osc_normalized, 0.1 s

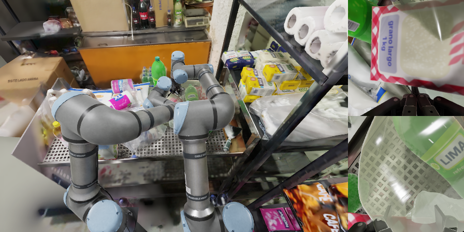R 780 -10 126, 5 6 -100, -71 -70 -7, 70. L 694 102 123, 41 20 -89, -59 -69 -43, 0. Camera -120 -25 940, 65 2 -76, 1 -100 -2

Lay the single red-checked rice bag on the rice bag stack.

[0.003, -0.006, 0.013, 0.000, 0.000, 0.000, -0.60, 0.002, -0.005, 0.014, 0.000, 0.000, 0.000, 0.99]
